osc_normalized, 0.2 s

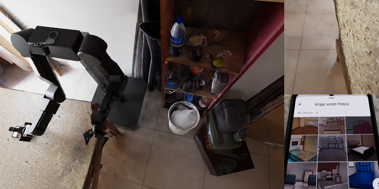R 478 -358 13, 13 -76 -64, -99 -16 -1, 80. L 443 209 83, 92 -4 -38, -4 -100 2, 99. Camera 431 639 1068, -35 -20 -91, -24 96 -12

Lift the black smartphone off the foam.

[0.006, 0.043, 0.073, 0.004, -0.006, 0.023, -0.19, 0.007, -0.015, 0.019, -0.036, 0.032, -0.025, -0.18]
